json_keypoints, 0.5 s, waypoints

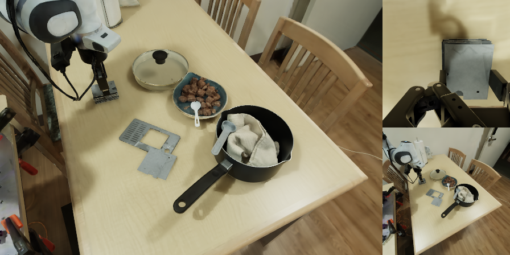R 365 253 40, 0 0 -100, 3 100 0, 58. Camera 372 -392 586, 27 55 -79, 92 -40 4
{"arm": {"points": [365.8, 252.1, 159.8, 364.2, 213.8, 39.6, 366.4, 291.6, 40.0]}}

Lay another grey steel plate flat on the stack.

{"arm": {"points": [363.9, 251.1, 157.2, 362.5, 197.1, 37.3, 365.0, 304.8, 37.1]}}
